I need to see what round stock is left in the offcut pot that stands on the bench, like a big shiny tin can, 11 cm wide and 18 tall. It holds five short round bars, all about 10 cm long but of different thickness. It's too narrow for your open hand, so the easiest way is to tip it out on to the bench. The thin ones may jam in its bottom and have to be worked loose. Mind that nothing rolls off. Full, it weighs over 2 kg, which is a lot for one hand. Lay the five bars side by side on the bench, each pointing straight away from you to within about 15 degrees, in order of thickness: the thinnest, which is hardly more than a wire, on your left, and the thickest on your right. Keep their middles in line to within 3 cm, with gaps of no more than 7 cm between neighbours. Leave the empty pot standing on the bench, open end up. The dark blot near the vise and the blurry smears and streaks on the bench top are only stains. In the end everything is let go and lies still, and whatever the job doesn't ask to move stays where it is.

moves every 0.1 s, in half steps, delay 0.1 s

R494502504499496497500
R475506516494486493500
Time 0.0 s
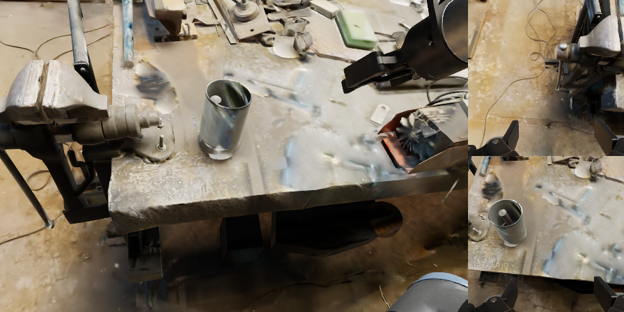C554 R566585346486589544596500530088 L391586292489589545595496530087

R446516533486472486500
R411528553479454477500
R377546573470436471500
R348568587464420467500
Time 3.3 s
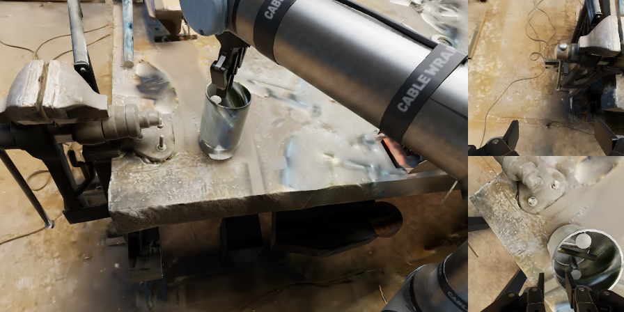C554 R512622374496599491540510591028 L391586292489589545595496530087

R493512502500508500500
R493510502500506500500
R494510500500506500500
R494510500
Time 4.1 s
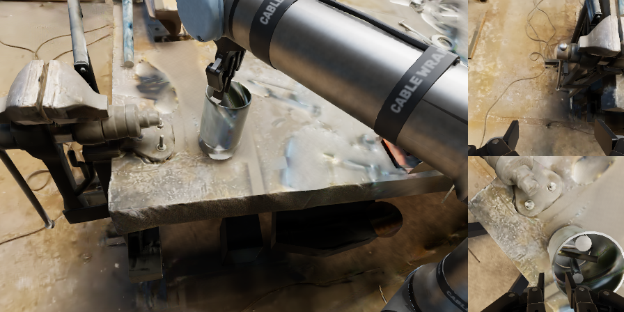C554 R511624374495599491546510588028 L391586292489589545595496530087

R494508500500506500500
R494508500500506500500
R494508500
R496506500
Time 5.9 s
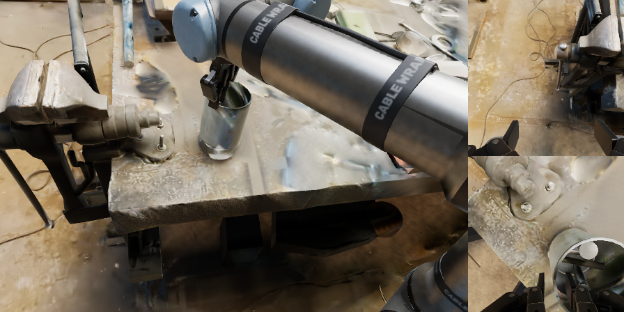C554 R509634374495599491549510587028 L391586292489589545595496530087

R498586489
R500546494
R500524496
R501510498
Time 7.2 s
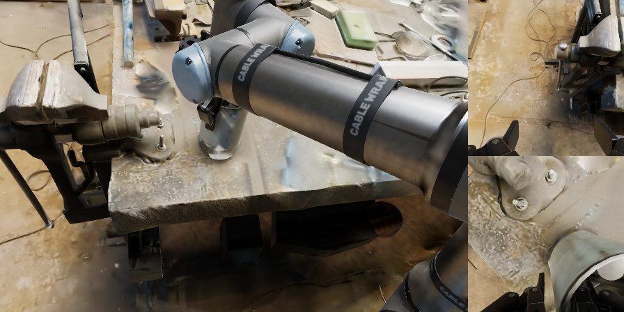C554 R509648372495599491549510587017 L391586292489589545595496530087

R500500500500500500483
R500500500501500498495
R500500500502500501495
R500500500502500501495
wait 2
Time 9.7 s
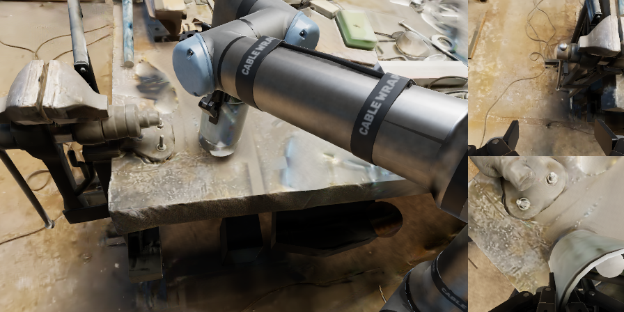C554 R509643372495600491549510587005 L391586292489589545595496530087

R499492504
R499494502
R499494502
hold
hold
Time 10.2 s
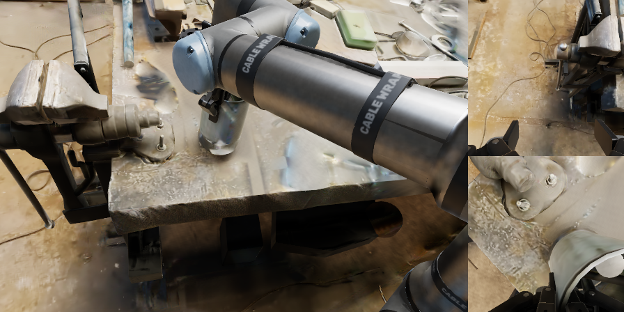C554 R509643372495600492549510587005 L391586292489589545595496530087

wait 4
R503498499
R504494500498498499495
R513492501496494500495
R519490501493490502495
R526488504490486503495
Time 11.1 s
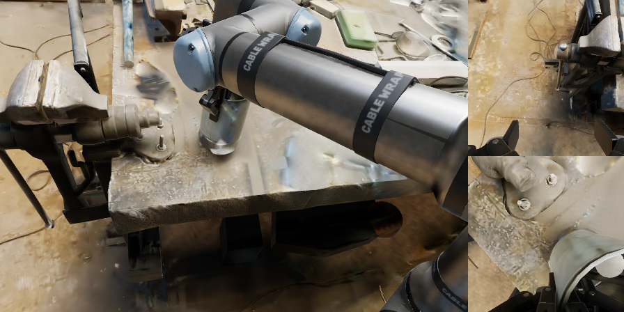C554 R510642372495599491548510587005 L391586292489589545595496530087

R535488505487482506495
R533492504490484505495
R536492506487482506495
R538492506487480506495
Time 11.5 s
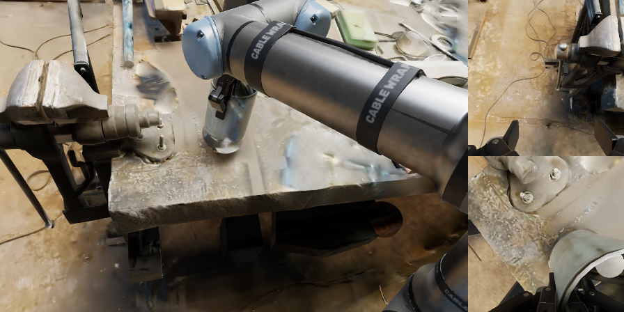C554 R514640373494599486541516590005 L391586292489589545595496530087

R538492506485478505495
R543492506485478505495
R545492507483476504495
R547494507483476504495
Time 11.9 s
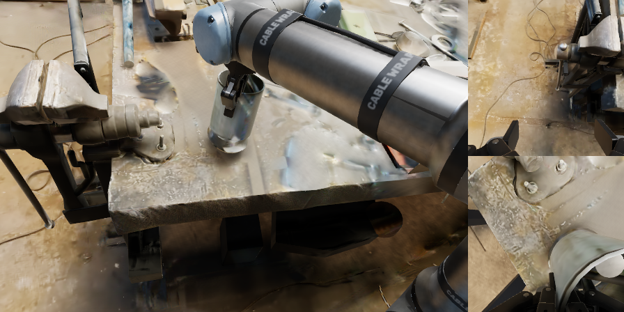C554 R518639373493598480534521592005 L391586292489589545595496530087

R538496506485480505495
R538496506485480505495
R538494506485478505495
R542494508483478504495
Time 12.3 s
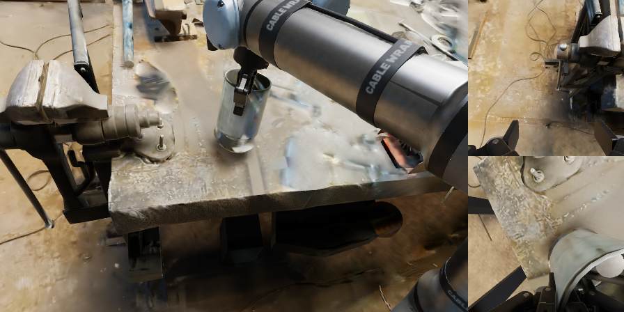C554 R524637374493596473524528593005 L391586292489589545595496530087

R538494508486478503495
R539496509484478502495
R541496510484476502495
R543496510482476502495
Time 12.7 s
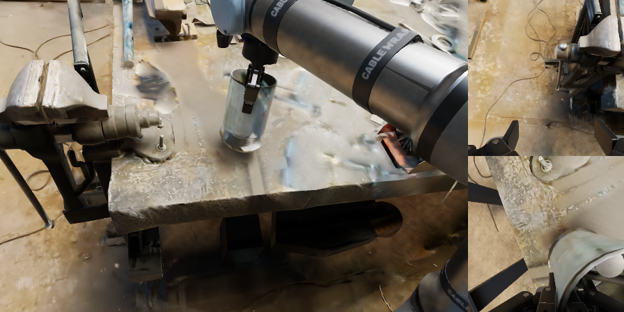C554 R528637375494594467516533593005 L391586292489589545595496530087

R543496510482476502495
R543496510483476500495
R545496511483476500495
R547496512481474499495
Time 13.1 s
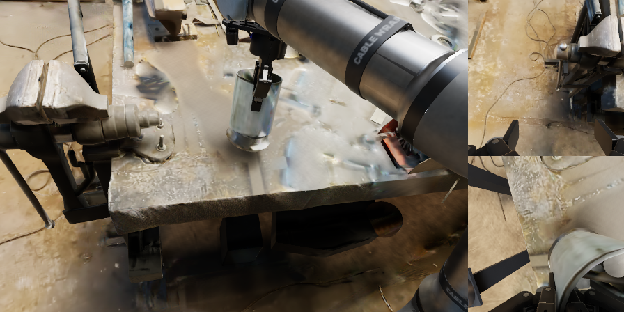C554 R533636377498592460505540591005 L391586292489589545595496530087

R545496511481474499495
R547496512481474499495
R547498512481474499495
R549498513479474498495
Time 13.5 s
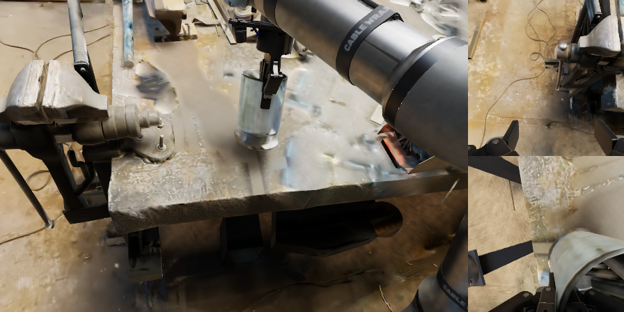C554 R539635378503588453495547588005 L391586292489589545595496530087

R547498512482474497495
R546498514480472496495
R546498514480472496495
R548500514478472496495
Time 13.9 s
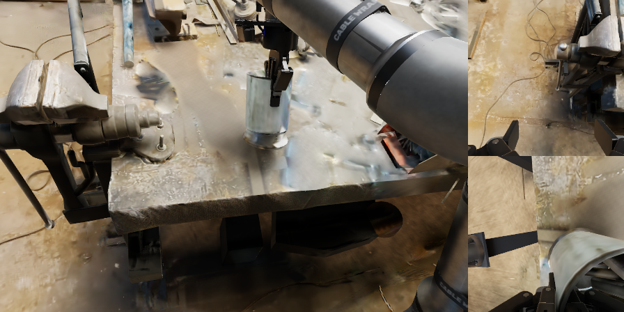C554 R544634380509585448486553583005 L391586292489589545595496530087

R546500514480474496495
R546500514479472494495
R545500516479472494495
R547500516478470491495
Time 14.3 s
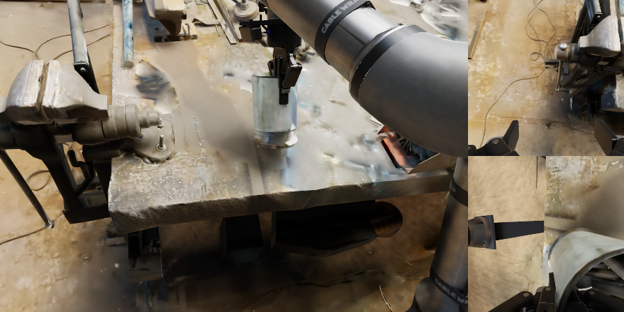C554 R549634382515581443479559578005 L391586292489589545595496530087

R544502515479472492495
R544502515478472491495
R545504516478472489495
R547504516476470489495
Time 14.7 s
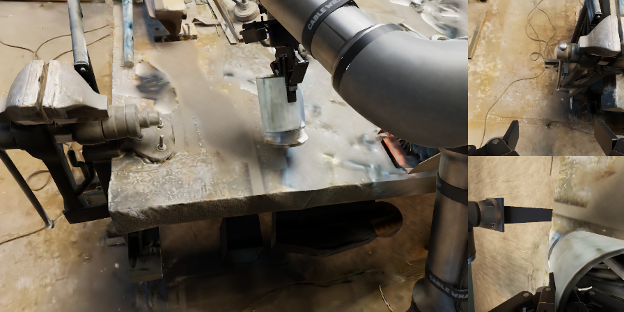C554 R554633384525575439472566570005 L391586292489589545595496530087

R540504513480474490495
R542504514478472489495
R541504516477472487495
R543504517475468486495
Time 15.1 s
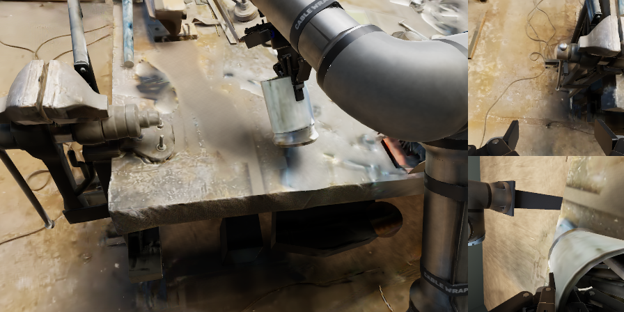C554 R559634386535569437467572561005 L391586292489589545595496530087

R544506519474466484495
R546508520473464481495
R542508519475466482495
R542512519474466479495
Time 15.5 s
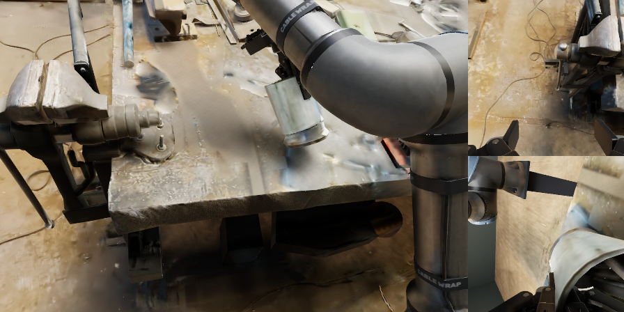C554 R564634388547560436464580549005 L391586292489589545595496530087

R542512519473464477495
R535512516476470478495
R535514516473468475495
R534518517472466472495
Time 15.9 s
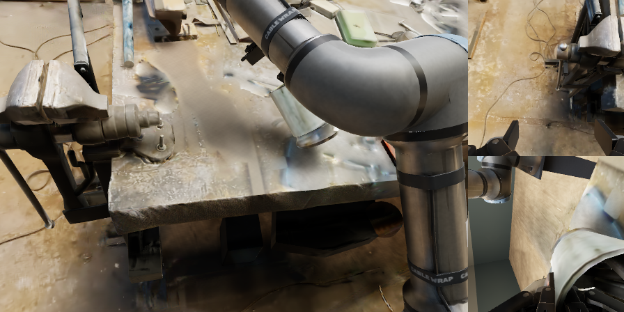C554 R569635391561550438466587536005 L391586292489589545595496530087

R529516513477472476495
R528518515477472472495
R527522515476472469495
R527526515473470464495
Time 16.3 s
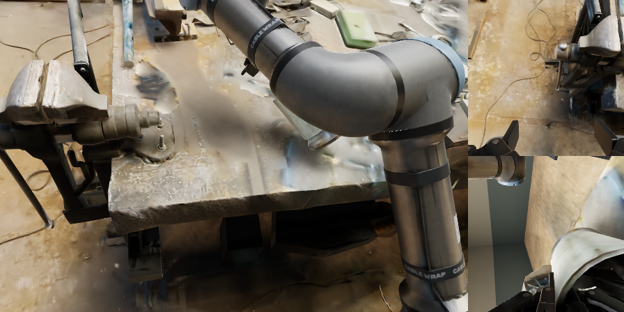C554 R573638393574536443472593522005 L391586292489589545595496530087

R524528516470470461495
R520528514469472458495
R516528513470474456495
R506526511473480459495
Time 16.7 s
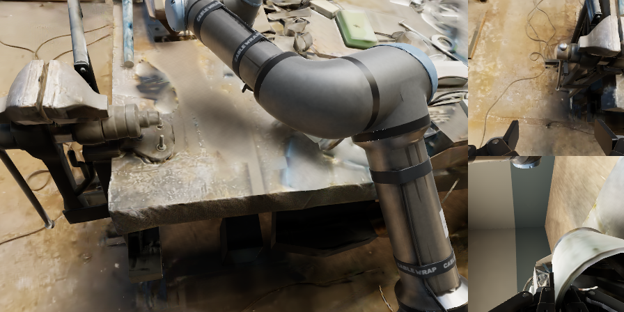C554 R576641395584517449486599509005 L391586292489589545595496530087

R501522509478486463495
R495516507481492467495
R492508505482496469495
R490500505481498471495
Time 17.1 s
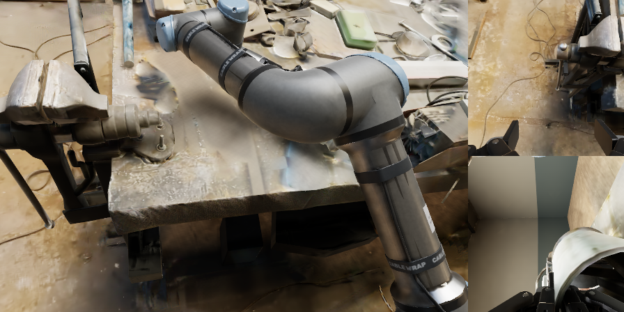C554 R576643396588501453500600501005 L391586292489589545595496530087

R490494505481498471495
R488490504481498471495
R488488504482500469495
R488488504483500472495
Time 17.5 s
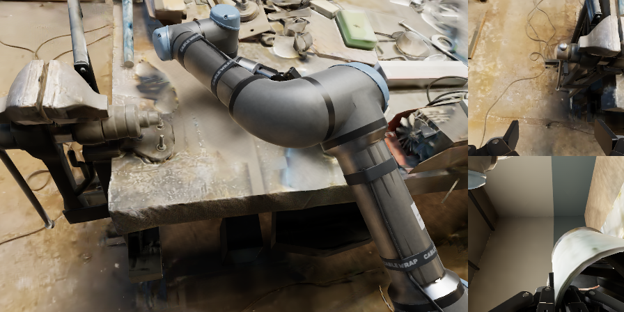C554 R575643397588488453511599495005 L391586292489589545595496530087

R488488504483500472495
R490486503485500477495
R492486503486500480495
R493480502488500482495
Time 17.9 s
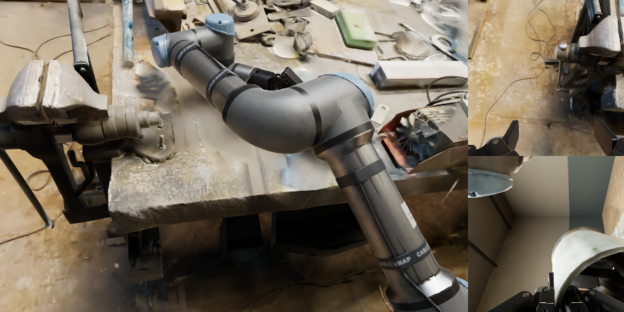C554 R574642398586478454520597490005 L391586292489589545595496530087

R495474502489500483495
R496470500489500483495
R496466500491500486495
R496466500491500486495
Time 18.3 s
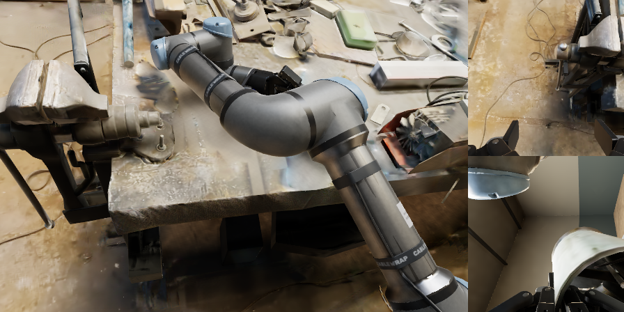C554 R573638398584470455527595487005 L391586292489589545595496530087

R496464500491500486495
R495464502491500486495
R495464502491500486495
R495464502491500486495
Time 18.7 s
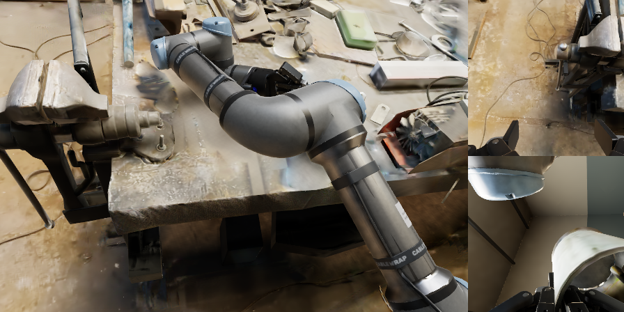C554 R573634398583465456532594484005 L391586292489589545595496530087

R495466502491502486495
R496474500492502488495
R497484501493502491495
R498492499494500493495
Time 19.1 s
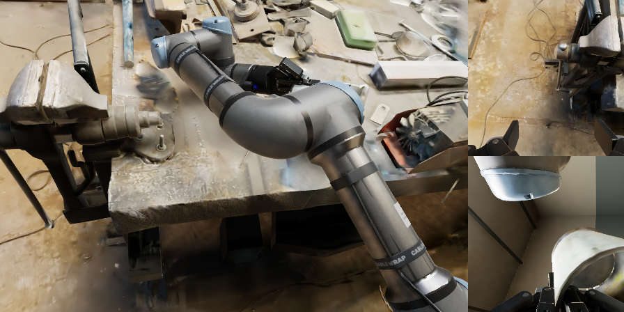C554 R572631398581460457535592482005 L391586292489589545595496530087

R500496500495500496495
hold
hold
hold
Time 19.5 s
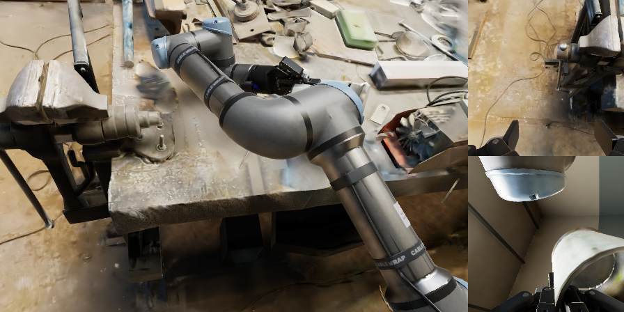C554 R572630398580459457537591481005 L391586292489589545595496530087

hold
hold
hold
hold
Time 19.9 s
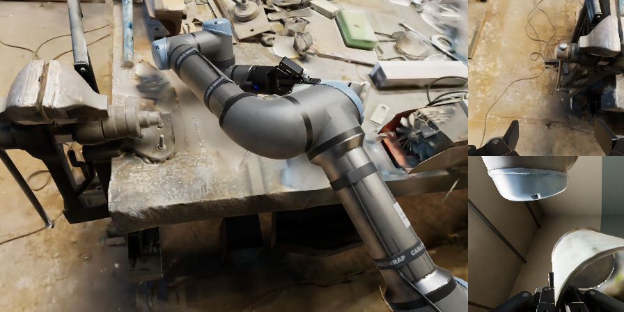C554 R572630398580457458537590480005 L391586292489589545595496530087

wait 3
R501506498504500506495
R503512499507500509495
R507516498512500520495
R510512497515500527495
R516512498519500535495
R520512499523500541495
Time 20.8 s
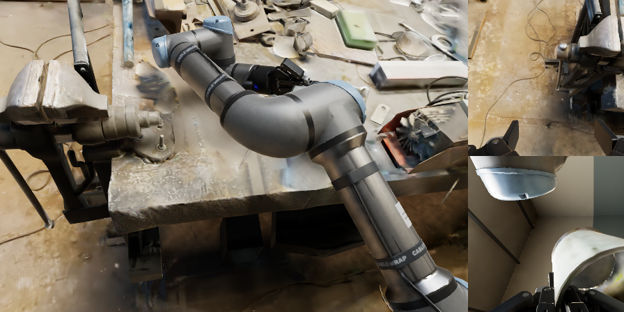C554 R573632398582464456531593483005 L391586292489589545595496530087

R526516499523498545495
R530518501527498547495
R535510503526498549495
R539500504526500549495
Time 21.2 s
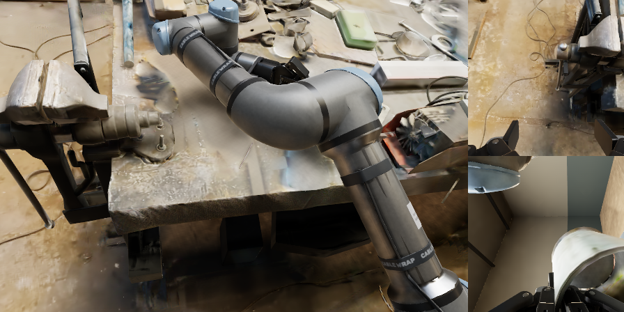C554 R576634398587484454514599492005 L391586292489589545595496530087

R542488508526500549495
R544480508528500549495
R548472510528500549495
R550468511528498549495
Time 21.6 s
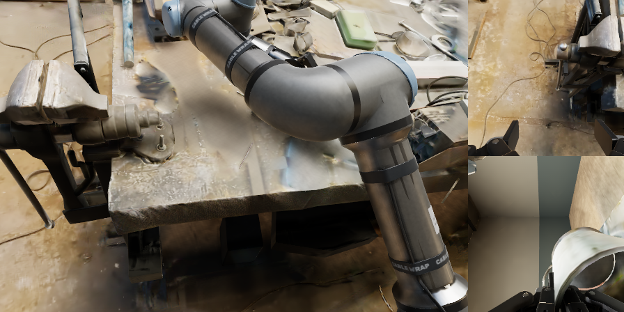C554 R581633398588509453492600504005 L391586292489589545595496530087

R551464511528498549495
R553464512528498549495
R551466513527498547495
R549470513526498544495
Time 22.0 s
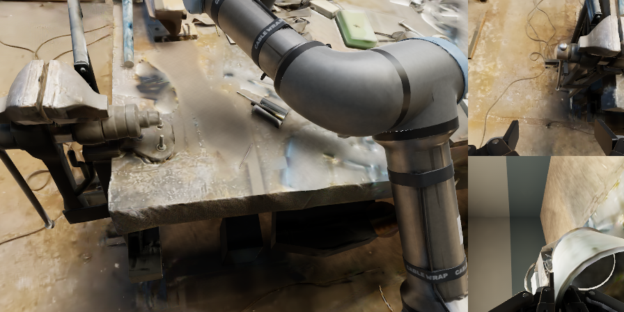C554 R587630399584529455474596513005 L391586292489589545595496530087

R541474511522498538495
R539478509520500538495
R539480509520500536495
R535482509517500533495
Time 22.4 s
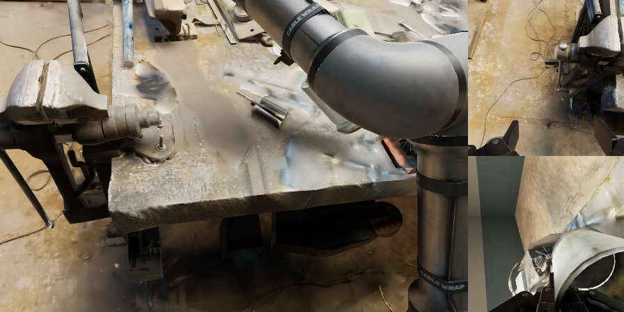C554 R592628400578547458458588522005 L391586292489589545595496530087

R537488510521500534495
R539492511522500537495
R533494509518500531495
R535500509519500533495
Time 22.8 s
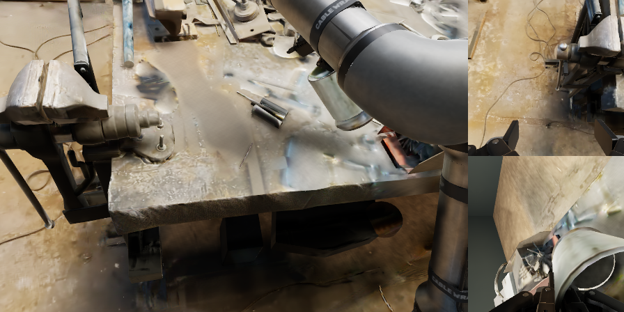C554 R597627401569562463445578529005 L391586292489589545595496530087

R535504509520498536495
R531506508518498531495
R531512508519498533495
R531516508521500534495
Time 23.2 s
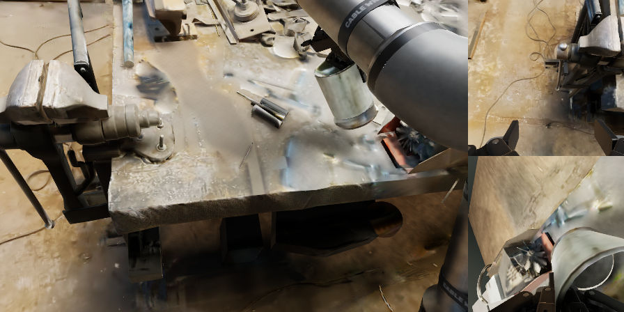C554 R601628402559574467435568534005 L391586292489589545595496530087

R528516506518500531495
R528522506520500531495
R528524506519500533495
R525524508520500531495
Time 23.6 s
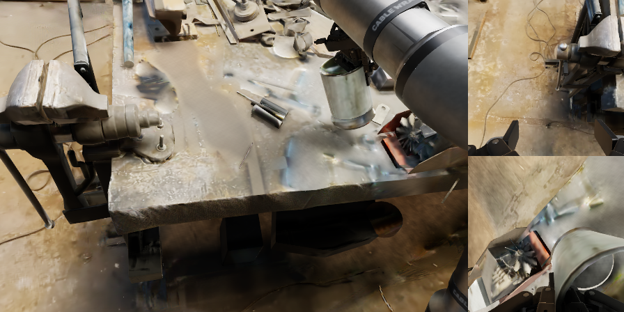C554 R604630402550582472427557538005 L391586292489589545595496530087

R526528506519500533495
R524530505521500534495
R521528506520500531495
R519528505520500531495
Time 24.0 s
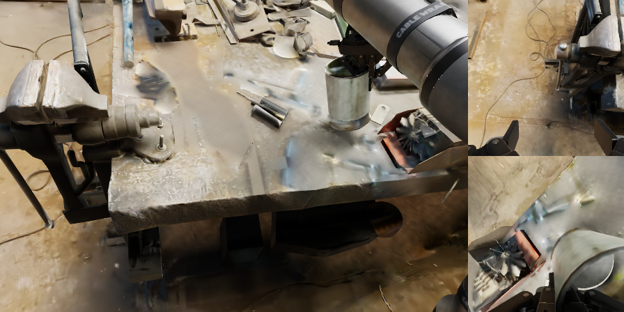C554 R607635402537591479420542542005 L391586292489589545595496530087

R518526505519500529495
R516526504519500529495
R512520502517500524495
R510520502515500523495
